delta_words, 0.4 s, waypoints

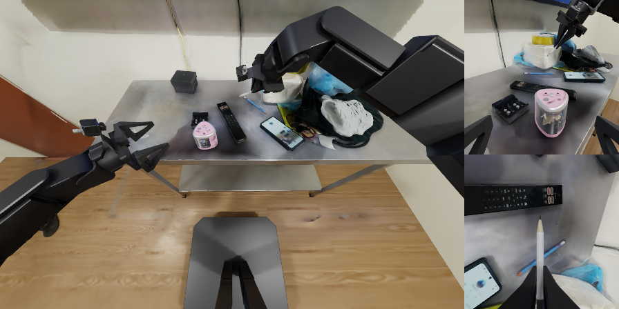R 76 269 408, -34 84 41, -26 -51 82, 6. L -211 289 230, 76 3 65, 65 -1 -76, 98. Base. Camera 423, 0 87 50, 100 0 0

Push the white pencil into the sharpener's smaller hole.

R left 27 up 17 near 29 tipaway 13 ccw 18 tipright 11 close 6 L right 0 tipaway 0 open 1 B500500500
